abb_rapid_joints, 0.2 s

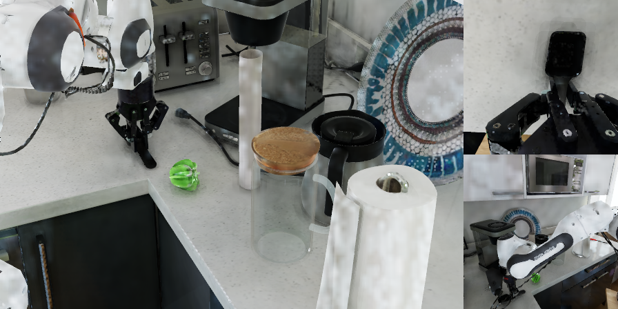R joints 13 30 5 -93 -3 124 138, 656 200 20, 0 1 -100, 87 -50 0, 20. Camera -413 -708 841, 72 46 -52, 53 -85 0
MoveAbsJ [13.0,30.0,4.6,-93.3,-2.9,124.0,137.8], vmax, fine, tool0;
g_MoveTo 20.1;

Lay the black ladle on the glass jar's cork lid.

MoveAbsJ [10.7,21.6,4.4,-97.5,-2.2,119.5,135.2], vmax, fine, tool0;
g_MoveTo 0.0;
